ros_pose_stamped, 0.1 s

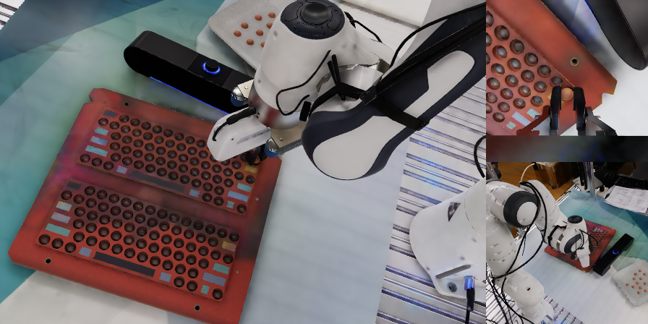R 372 -8 38, 0 0 -100, -66 -75 0, 14. Camera 385 415 733, 1 -50 -87, -93 -31 18
pose: {position: {x: 0.3725, y: -0.0081, z: 0.0378}, orientation: {x: -0.936, y: 0.352, z: 0.000, w: 0.002}}
gripper: {position: 0.0143}

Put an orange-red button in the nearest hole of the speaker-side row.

pose: {position: {x: 0.3715, y: -0.0075, z: 0.0379}, orientation: {x: -0.936, y: 0.351, z: 0.002, w: 0.001}}
gripper: {position: 0.0093}
